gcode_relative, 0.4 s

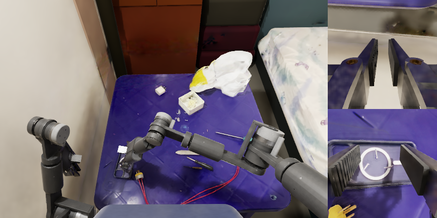R 451 206 56, 23 48 -85, 97 -16 17, 49. L 370 381 96, 0 0 -100, -100 -7 0, 14. Camera 12 -4 957, 62 3 -79, 0 -100 -3

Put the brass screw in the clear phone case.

T1 G91 G1 X6.1 Y-32.8 Z-0.6 A-3.7 B1.6 C-0.4 S49.8
T2 G91 G1 X0.0 Y0.0 Z0.0 A0.0 B0.0 C0.0 S16.3
